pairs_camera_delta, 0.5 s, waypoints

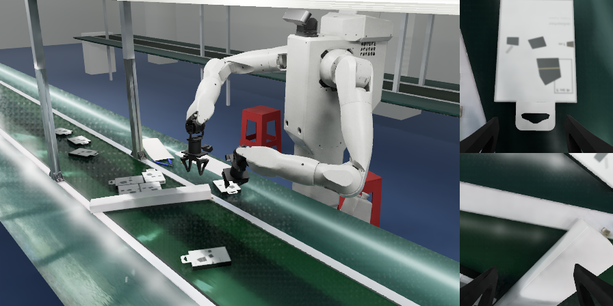R -159 82 2041, -3 95 31, 79 21 -58, 69. L 11 142 2009, -18 61 77, 94 -11 32, 59. Camera 879, 0 -94 -34

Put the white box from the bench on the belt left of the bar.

R: position x=+0 y=+0 z=+0 rotation rx=-0.1 ry=-0.1 rz=+0.0 grip=+1 | L: position x=+1 y=+29 z=+12 rotation rx=-0.1 ry=+0.2 rz=-0.1 grip=-5
